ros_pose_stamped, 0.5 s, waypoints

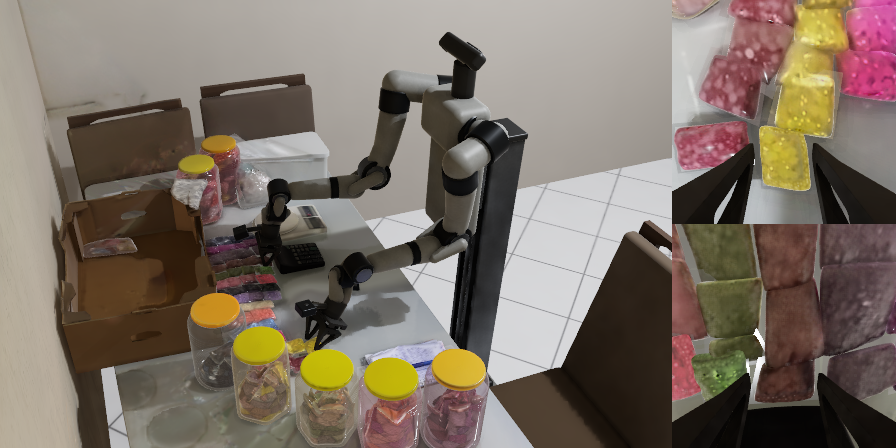R 497 -208 23, 21 -2 -98, -11 -99 0, 52. L 467 192 24, 56 12 -82, 21 -98 0, 45. Camera 858 1512 1342, -27 -78 -56, -95 33 0
right_pose: {position: {x: 0.4973, y: -0.2079, z: 0.0232}, orientation: {x: 0.993, y: -0.053, z: 0.106, w: 0.006}}
right_gripper: {position: 0.0522}
left_pose: {position: {x: 0.4667, y: 0.1916, z: 0.0243}, orientation: {x: -0.948, y: -0.102, z: -0.299, w: 0.033}}
left_gripper: {position: 0.0453}

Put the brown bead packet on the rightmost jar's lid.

right_pose: {position: {x: 0.4966, y: -0.2098, z: 0.0152}, orientation: {x: 0.993, y: -0.060, z: 0.105, w: 0.007}}
right_gripper: {position: 0.0458}
left_pose: {position: {x: 0.4642, y: 0.1903, z: 0.0143}, orientation: {x: -0.949, y: -0.101, z: -0.298, w: 0.029}}
left_gripper: {position: 0.0401}
